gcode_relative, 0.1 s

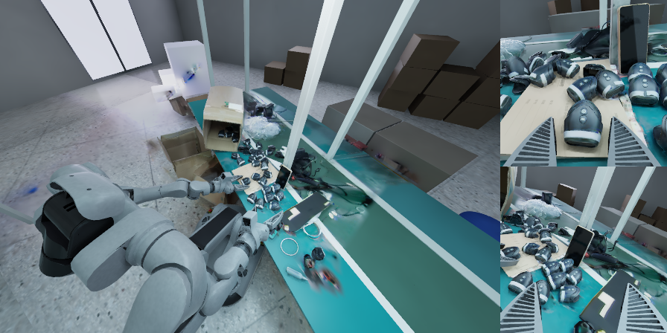R 356 -255 186, 92 1 -40, 14 -94 31, 119. L 543 -10 34, 81 -38 -46, -47 -88 -10, 79. Camera -2 -358 871, 59 33 -73, 50 -87 1

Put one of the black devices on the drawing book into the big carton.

T2 G91 G1 X0.5 Y-0.1 Z-0.8 A0.0 B0.0 C0.0 S79.9
